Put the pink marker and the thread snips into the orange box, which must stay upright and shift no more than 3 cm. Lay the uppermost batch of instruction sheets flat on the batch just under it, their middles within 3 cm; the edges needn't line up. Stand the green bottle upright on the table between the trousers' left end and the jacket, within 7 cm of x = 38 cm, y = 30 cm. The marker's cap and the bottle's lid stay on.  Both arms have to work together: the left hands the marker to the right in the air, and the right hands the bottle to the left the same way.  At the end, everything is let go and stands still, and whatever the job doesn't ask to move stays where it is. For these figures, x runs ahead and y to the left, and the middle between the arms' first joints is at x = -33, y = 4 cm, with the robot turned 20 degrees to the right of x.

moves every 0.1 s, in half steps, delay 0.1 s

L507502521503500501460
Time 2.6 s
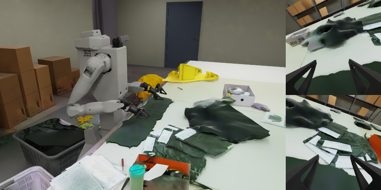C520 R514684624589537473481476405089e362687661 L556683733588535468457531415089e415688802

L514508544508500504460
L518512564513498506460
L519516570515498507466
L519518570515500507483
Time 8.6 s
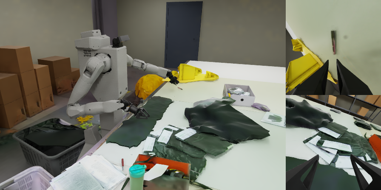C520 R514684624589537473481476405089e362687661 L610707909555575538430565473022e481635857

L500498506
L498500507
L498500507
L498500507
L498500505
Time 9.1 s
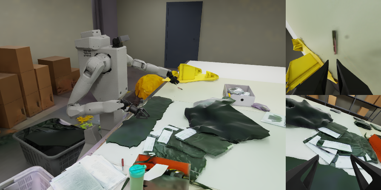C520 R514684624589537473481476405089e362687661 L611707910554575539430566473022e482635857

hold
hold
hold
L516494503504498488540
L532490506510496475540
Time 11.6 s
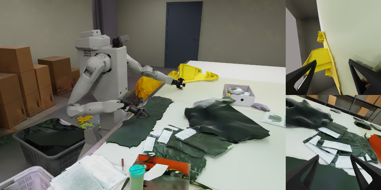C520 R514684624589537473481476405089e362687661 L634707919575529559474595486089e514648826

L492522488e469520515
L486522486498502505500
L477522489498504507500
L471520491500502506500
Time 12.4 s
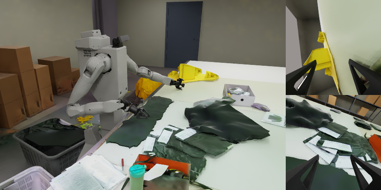C520 R514684624589537473481476405089e362687661 L630707914576529558474596486089e499653835

L466518487
L461518486
L468516488
L460518484
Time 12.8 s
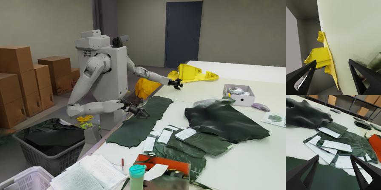C520 R514684624589537473481476405089e362687661 L625707912576530558474595486089e490654841

L470516487
L460516482
L455514480
L460516482e452508515
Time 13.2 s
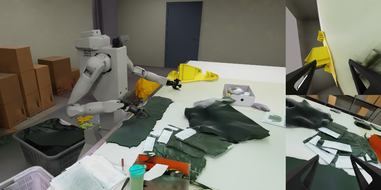C520 R514684624589537473481476405089e362687661 L620708909575530559473595485089e482654845

L458514483e450506514
L469510485
L483500489
L489488498491502512500
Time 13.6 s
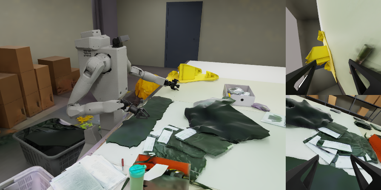C520 R514684624589537473481476405089e362687661 L614707907575530558473595486089e474654848

L487474498488502519500
L485474499485504529500
L486476503484504531500
L485484501480504533500
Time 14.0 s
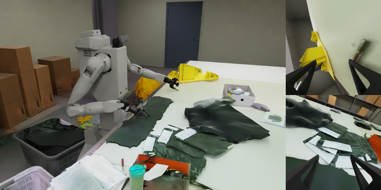C520 R514684624589537473481476405089e362687661 L611706906570548553458588476089e472647854

L487486500480506533500
L487492498480506535500
L487490500482506532500
L489490504482504532500
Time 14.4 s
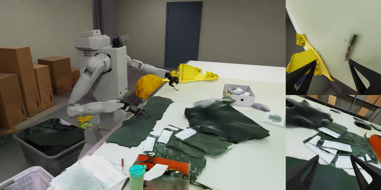C520 R514684624589537473481476405089e362687661 L608705905556571542438570465089e475636859

L489490504480504533500
L501484502487502517500
L505478502488502515500
L499488498487502517500
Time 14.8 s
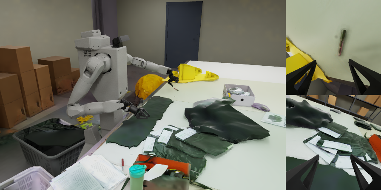C520 R514684624589537473481476405089e362687661 L604705905541585532424552460089e481630860

L494492500486502520500
L507482502494502506500
L504486501493502509500
L496494499490502514500
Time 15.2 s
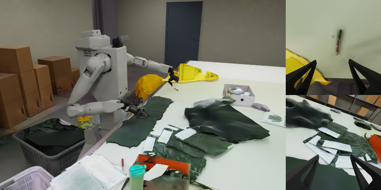C520 R514684624589537473481476405089e362687661 L603705905532591525419540458089e485628858

L502494499493500509500
L510490499
L505496496
hold
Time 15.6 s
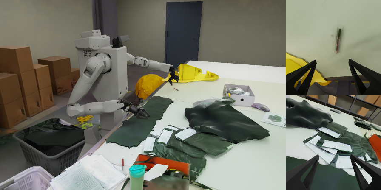C520 R514684624589537473481476405089e362687661 L603703905527594522417534456089e488628857

hold
hold
hold
L507518485501504502460
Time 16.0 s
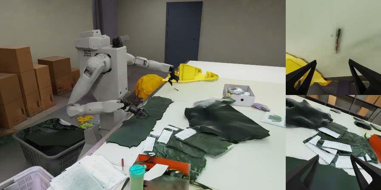C520 R514684624589537473481476405089e362687661 L602704905527594522417534457089e488629857

L513538470500506506460
L518550460499508504460
L521546458497506503469
L515536471499504503486
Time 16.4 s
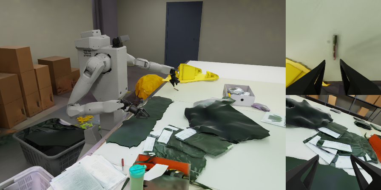C520 R514684624589537473481476405089e362687661 L604711900525594522414533461035e491633854

L514526486
L513522493
L510518503
L507516502
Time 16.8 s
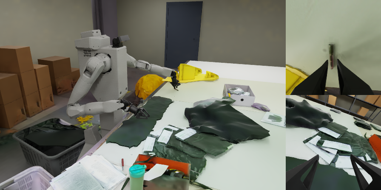C520 R514684624589537473481476405089e362687661 L606717897524595521413531462025e494637850

L504508501
L504510499
L504512501
L505514502
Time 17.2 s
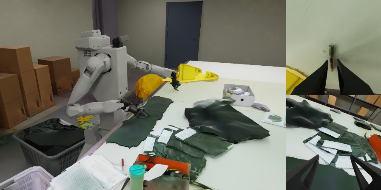C520 R514684624589537473481476405089e362687661 L607719898524595521413531462025e496639848

L504512501
L504508501
L503504501
hold
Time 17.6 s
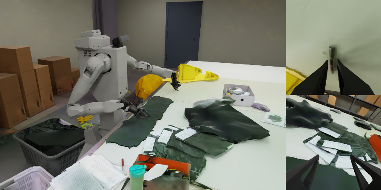C520 R514684624589537473481476405089e362687661 L607720898524595521413531461025e498640846

L499504498
hold
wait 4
R500500500500500500460 L500502500501502502475
R500500500500500500460 L500504500501502502475
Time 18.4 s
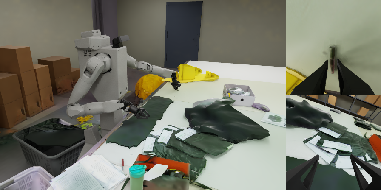C520 R514684624589537473481476405082e362687661 L607721899524595521413531462019e498640846

R500500500500500500460 L502500499500500500488
R500500500500500500474 L502500499500500500488
R500500500500500500490 L500498500500500500488
hold
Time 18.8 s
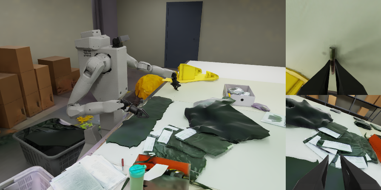C520 R514684624589537473481476405031e362687661 L608721899524595521413531462013e498640845

hold
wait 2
L499468498
L500438494
L499418496500500500490
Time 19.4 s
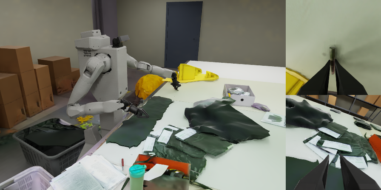C520 R514684624589537473481476405030e362687661 L608719896524595520413531462013e497639847

L492420496497500499490
L491450493
L485468476496502501490
L483484476
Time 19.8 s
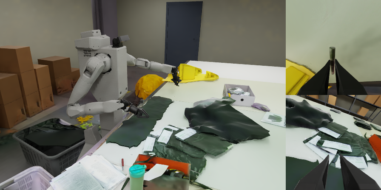C520 R514684624589537473481476405030e362687661 L608705894527594518414532461013e492632854

L484478472495502504490
L488476483
L494470489497502499490
L492480477496502499490
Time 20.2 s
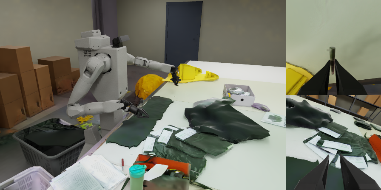C520 R514684624589537473481476405030e362687661 L606702889526595514413530461013e488628857

L485492471
L485492463494502502490
L486492467494502500490
L485492465494502500490
